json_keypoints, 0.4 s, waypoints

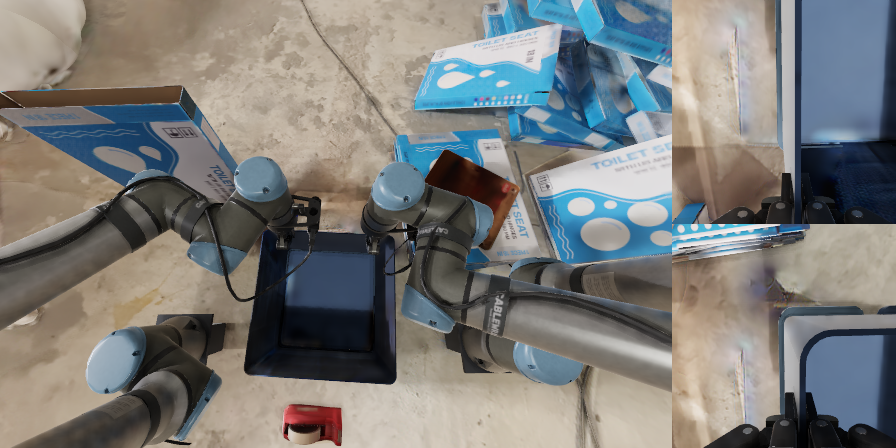R 278 -100 326, -1 -1 -100, -100 6 1, 7. L 291 120 326, 0 0 -100, -100 6 0, 6. Camera 95 -2 968, 33 -1 -94, -1 -100 0
{"right": {"points": [278.7, -99.2, 445.7, 291.1, -100.7, 325.6, 264.4, -99.0, 325.8]}, "left": {"points": [291.9, 120.3, 446.3, 278.2, 121.2, 326.4, 304.6, 119.6, 326.2]}}

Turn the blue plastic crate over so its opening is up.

{"right": {"points": [285.7, -99.2, 431.7, 293.8, -100.6, 311.6, 273.8, -99.2, 311.9]}, "left": {"points": [299.0, 121.7, 432.3, 287.4, 122.9, 312.4, 307.4, 121.7, 312.2]}}
